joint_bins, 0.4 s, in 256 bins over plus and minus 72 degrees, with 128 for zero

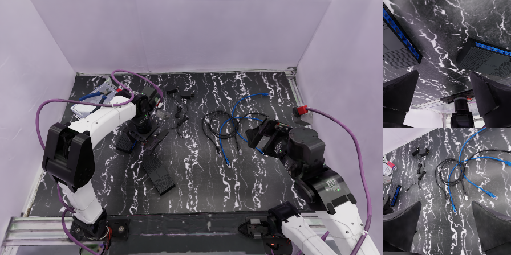R joints 20 34 47 -37 12 32, 228 -235 249, 91 12 -39, -5 -91 -40, 86. L joints -26 106 84 -66 0 11, 285 172 81, 2 -1 -100, -61 -79 0, 86. Camera -117 -14 843, 53 -1 -84, -2 -100 0

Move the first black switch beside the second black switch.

128 128 128 128 128 128 255 140 139 143 124 128 126 254
